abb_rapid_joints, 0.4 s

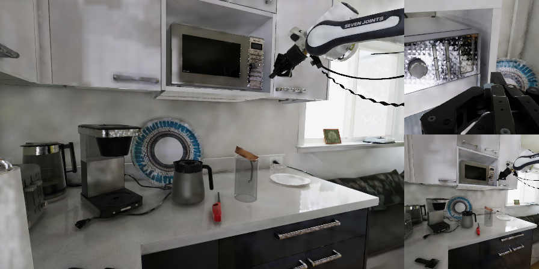R joints 19 -8 -12 -91 1 146 -89, 692 73 577, 87 13 -47, -48 2 -88, 0. Camera -58 701 376, 93 -35 -8, -35 -94 1
MoveAbsJ [18.8,-8.2,-11.9,-90.9,1.3,145.9,-89.2], vmax, fine, tool0;
g_MoveTo 0.4;

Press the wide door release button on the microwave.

MoveAbsJ [19.7,-1.6,-13.8,-82.7,9.8,147.5,-101.7], vmax, fine, tool0;
